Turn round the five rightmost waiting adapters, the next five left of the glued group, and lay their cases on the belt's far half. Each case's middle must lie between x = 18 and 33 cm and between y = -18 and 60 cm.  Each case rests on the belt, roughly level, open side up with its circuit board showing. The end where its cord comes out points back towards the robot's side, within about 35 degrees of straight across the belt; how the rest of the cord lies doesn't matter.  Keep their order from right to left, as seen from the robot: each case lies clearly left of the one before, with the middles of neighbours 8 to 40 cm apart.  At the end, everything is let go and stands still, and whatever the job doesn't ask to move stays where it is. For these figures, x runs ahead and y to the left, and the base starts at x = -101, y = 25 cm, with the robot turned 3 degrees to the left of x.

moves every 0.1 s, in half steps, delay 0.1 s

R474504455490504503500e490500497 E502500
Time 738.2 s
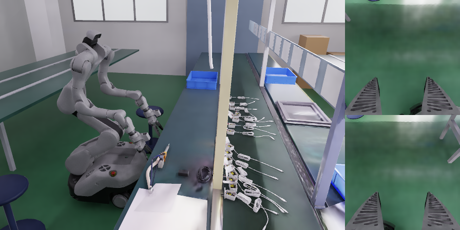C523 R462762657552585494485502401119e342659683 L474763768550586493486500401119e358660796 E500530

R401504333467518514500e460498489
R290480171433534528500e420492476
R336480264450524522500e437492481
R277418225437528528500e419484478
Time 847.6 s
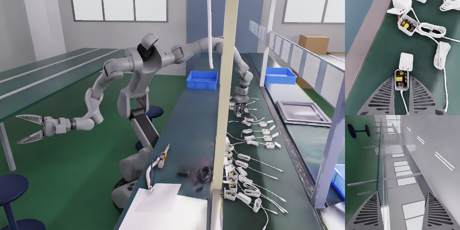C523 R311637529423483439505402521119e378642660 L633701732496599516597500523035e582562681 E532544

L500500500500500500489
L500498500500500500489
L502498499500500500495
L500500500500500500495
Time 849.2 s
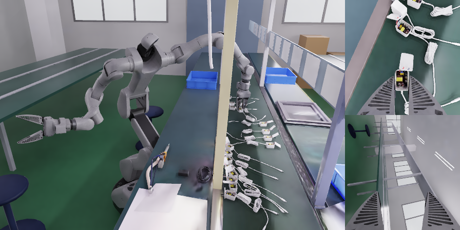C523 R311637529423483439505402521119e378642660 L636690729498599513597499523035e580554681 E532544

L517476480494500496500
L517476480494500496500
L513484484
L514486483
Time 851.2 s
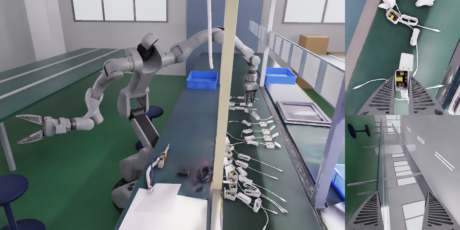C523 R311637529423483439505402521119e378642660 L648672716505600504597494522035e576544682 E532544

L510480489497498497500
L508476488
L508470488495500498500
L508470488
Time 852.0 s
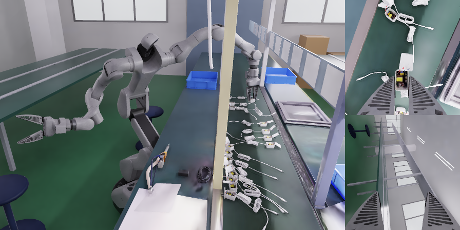C523 R311637529423483439505402521119e378642660 L651663713507600500597493523035e574540684 E532544

hold
hold
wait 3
L493490490e492486497
L473464472e472454495
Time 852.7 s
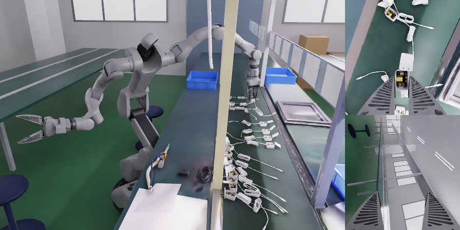C523 R311637529423483439505402521119e378642660 L650663713507600500597493523035e572536684 E532544

L448428455501500502500e442414492
L429394450504500500500e414388498
L411374464508500499500e386376508
L402370490514498496500e369382519
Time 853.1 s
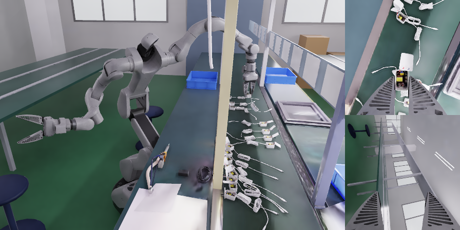C523 R311637529423483439505402521119e378642660 L636646705505600504597495522035e559521684 E532544

L405380512515498494500e368402526
L420404526512498493500e383428526
L449440522508498494500e422458521
L480472509e465482509
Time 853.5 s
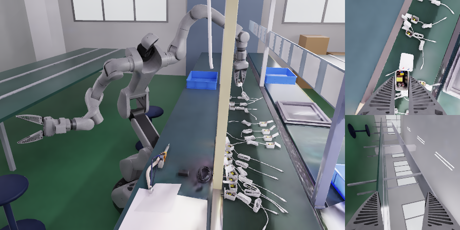C523 R311637529423483439505402521119e378642660 L620627709508599513597489523035e539505688 E532544

L494492502
hold
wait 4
L500500500501522502500
L500500500502544506500
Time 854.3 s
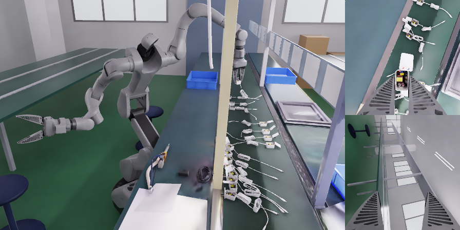C523 R311637529423483439505402521119e378642660 L620626710509599514599489513035e536504691 E532544

L498502494504570509500
L499504492506586513500
L494504487504594515500
L497502488504594515500e515506524
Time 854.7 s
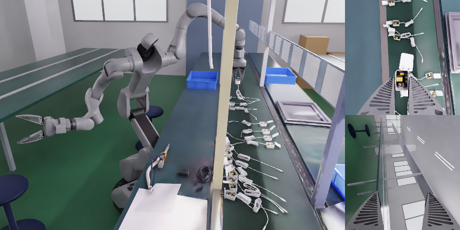C523 R311637529423483439505402521119e378642660 L620626710509598515592497461035e536504697 E532544

L497502488504594514500e521510513
L499502492504596515500
L494504492504596515500
L496504486504594514500e528518534
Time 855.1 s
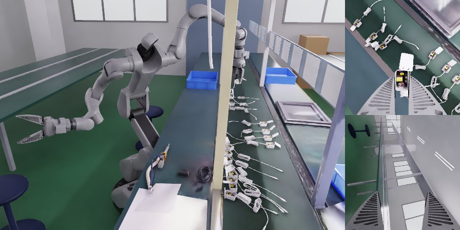C523 R311637529423483439505402521119e378642660 L620626711509598515547509412035e540506703 E532544

L496504486501576513500e523518527
L494502492503558512500
L496504491501530506500
L496504491497508503500
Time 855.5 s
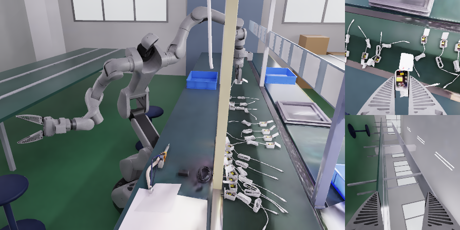C523 R311637529423483439505402521119e378642660 L620626710509599514506514401035e543509708 E532544

L498502494
L498500496
L497500497
L497500497
hold
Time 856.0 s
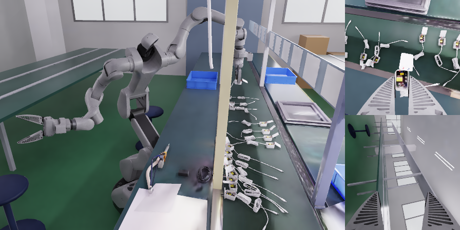C523 R311637529423483439505402521119e378642660 L619626709509599514506513401035e544509709 E532544

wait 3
L501504497e504502498
L506512493496498502500e513506490
L513526490495492504500e527512476
L520540491495488504500e541520463
L527552491495486504500e549526453
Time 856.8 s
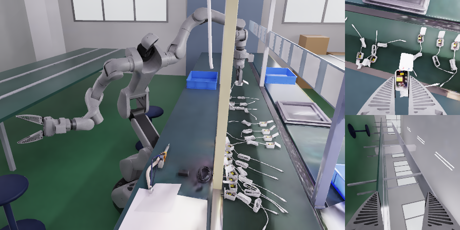C523 R311637529423483439505402521119e378642660 L621630707506599510510509401035e548512705 E532544

L539562494494484502500e559538444
L550570500496482502500e568550436
L560578507497480499500e574564433
L570584516498480496500e576578433
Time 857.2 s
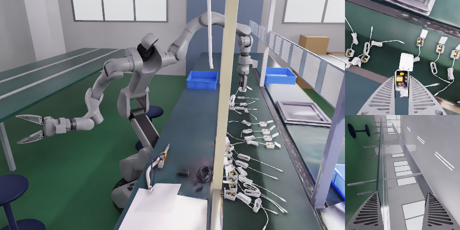C523 R311637529423483439505402521119e378642660 L631643705505600505522503403035e560521694 E532544

L576586526499482494500e575590435
L583588536502486490500e571602441
L588588543503490488500e567614447
L590586548505494487500e560624457
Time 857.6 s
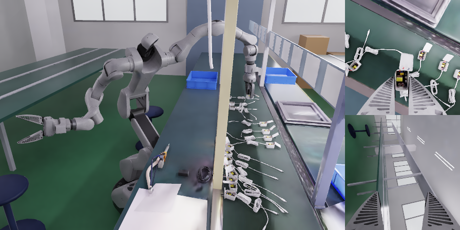C523 R311637529423483439505402521119e378642660 L649658708512599503532499405035e573539683 E532544

L587584552507500486500e551628467
L580582550509506485500e540630476
L572578545510510487500e531628487
L561576537509514490500e523626497
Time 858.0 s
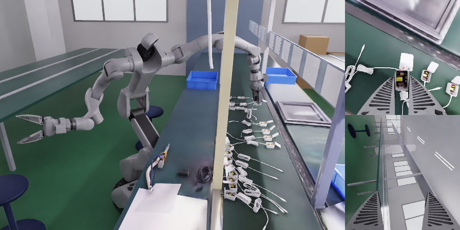C523 R311637529423483439505402521119e378642660 L666672715523597505530498404035e581562678 E532544

L549574529508518492500e514620507
L534574523507520495500e508610514
L522572515506522498500e501598517
L511568510504520500500e498586520
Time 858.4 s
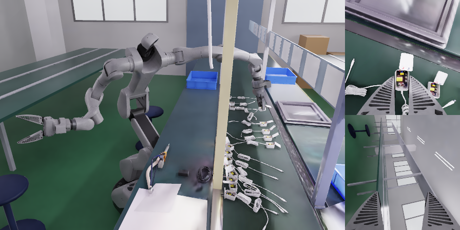C523 R311637529423483439505402521119e378642660 L675687717529596503515498401035e583584680 E532544

L503560507505518502500e494572522
L497550508503516503500e494558518
L493540505501512502500e495542513
L494524507503506501500e496526506
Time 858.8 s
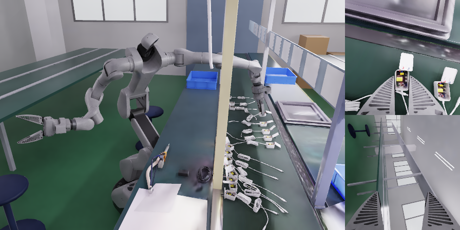C523 R311637529423483439505402521119e378642660 L675695717528596500506499400035e583594683 E532544

L496512506e498512501
L499506503
L499504503
L497504503
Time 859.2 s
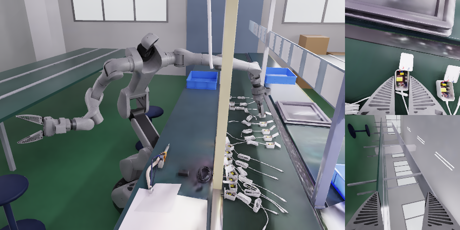C523 R311637529423483439505402521119e378642660 L675696717528596501504500400035e582596684 E532544

L497502503
hold
L501504502
L503506501
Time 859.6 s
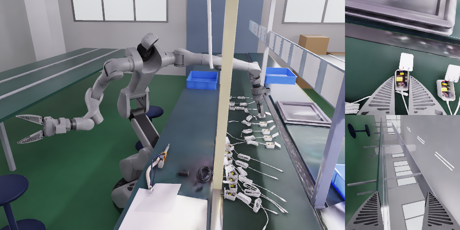C523 R311637529423483439505402521119e378642660 L675697717527596501505500400035e582597684 E532544

L503506501
L501506502
L498506501
L498506501
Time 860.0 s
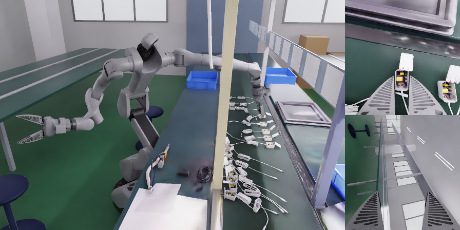C523 R311637529423483439505402521119e378642660 L675698717528596501504500400035e582597685 E532544

L498506501
L500506500
L500506500
L498506501
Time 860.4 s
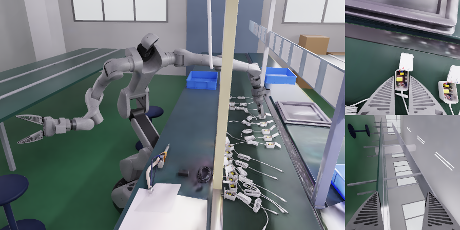C523 R311637529423483439505402521119e378642660 L675699717528596501504500400035e582598685 E532544

L498508501
L500506500
L499506503
L499504503
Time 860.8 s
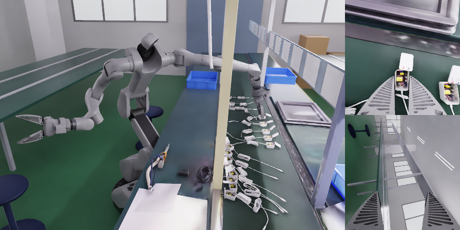C523 R311637529423483439505402521119e378642660 L676700717528596501504500400035e582599686 E532544

hold
hold
hold
hold
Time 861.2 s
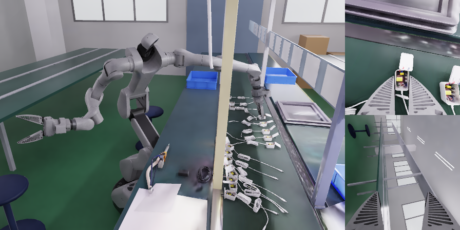C523 R311637529423483439505402521119e378642660 L676700717528596502504500400035e582599687 E532544

L497500499498500501524
L497500499498500501524
L500500500500500500516
hold
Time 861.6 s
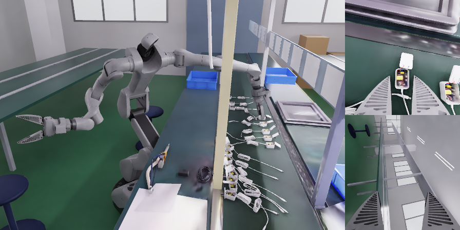C523 R311637529423483439505402521119e378642660 L675700717527596501505500400057e582599687 E532544

hold
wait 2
L498488501
L496476500
L498468494
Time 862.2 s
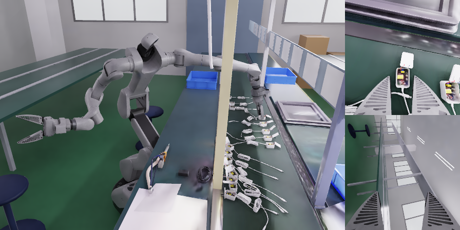C523 R311637529423483439505402521119e378642660 L674697718527596502505500400057e582597685 E532544

L499468494
L498468496
L498476496
L498476496
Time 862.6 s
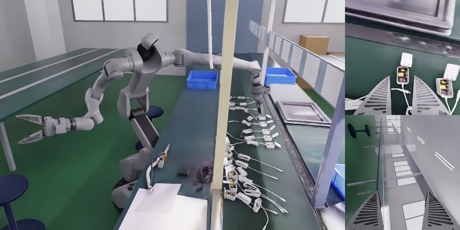C523 R311637529423483439505402521119e378642660 L673693718527596501505500400057e583594681 E532544

L498472496
L498468496
L498466496
L497466497
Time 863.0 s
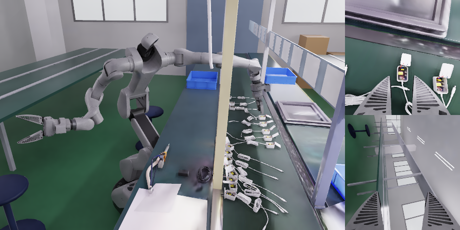C523 R311637529423483439505402521119e378642660 L673688718527596501505500400057e583591678 E532544

L498478496
L501490497
L502496499
L502496499
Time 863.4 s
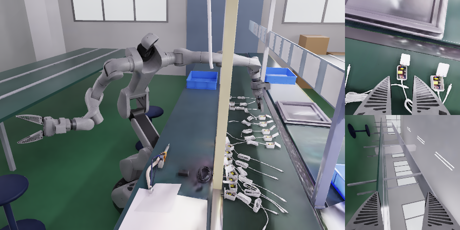C523 R311637529423483439505402521119e378642660 L672685717527596501505500400057e583589676 E532544

L502496499
L503496501
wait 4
L490488491498498501500e498488486
L467458469496492506500e495458459
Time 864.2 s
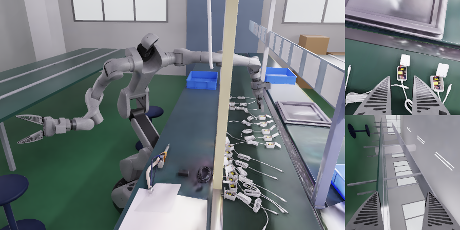C523 R311637529423483439505402521119e378642660 L672684717527596501505500400057e582586674 E532544

L439418439493484509500e487418429
L415384419490476511500e473386412
L401368416490474511500e458374413
L406376427489478509500e453384431
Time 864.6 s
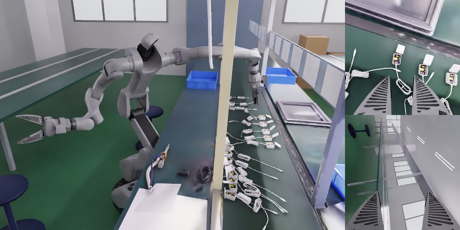C523 R311637529423483439505402521119e378642660 L653662705518598500522496402057e578569662 E532544

L435414450491486504500e462420457
L473462472494494501500e481462480
L493490490
L497500497
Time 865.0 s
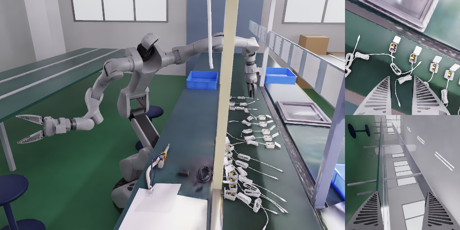C523 R311637529423483439505402521119e378642660 L648654700518598498526493404057e574559656 E532544

L497502499
hold
hold
hold
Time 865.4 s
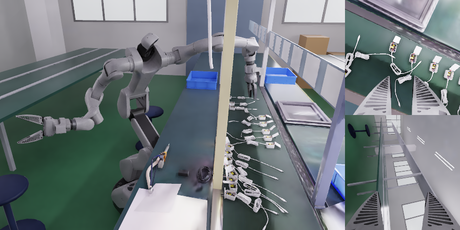C523 R311637529423483439505402521119e378642660 L648654700518598498526493404057e574559656 E532544

hold
hold
hold
hold
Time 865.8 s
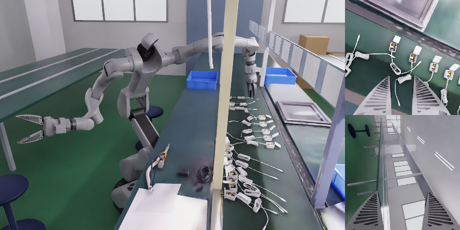C523 R311637529423483439505402521119e378642660 L647654700517598498526493404057e574559656 E532544

hold
hold
hold
hold
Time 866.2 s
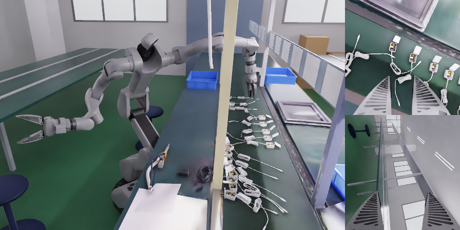C523 R311637529423483439505402521119e378642660 L647654700517598498526493404057e574559656 E532544

done
